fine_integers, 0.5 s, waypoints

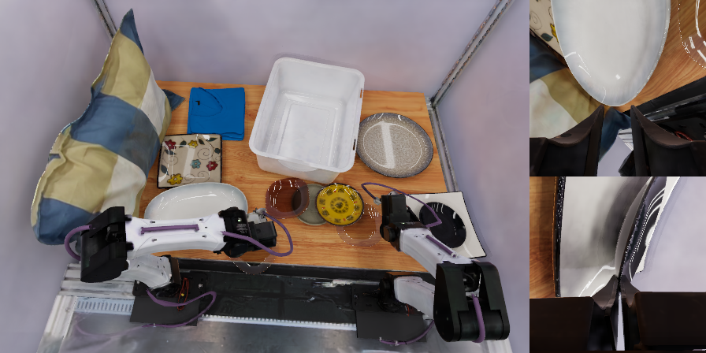R 185 -433 47, 36 -71 -60, 34 -50 80, 4. L 133 196 112, 50 31 -81, -70 -39 -59, 27. Camera -142 33 959, 47 2 -88, 6 -100 1
18547,-43311,4714,21398,6042,2178,407,13281,19591,11243,-22113,12857,-3995,2700

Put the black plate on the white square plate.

18853,-42935,3835,21659,6029,2767,1464,10398,20800,8081,-20046,13819,-2598,2166
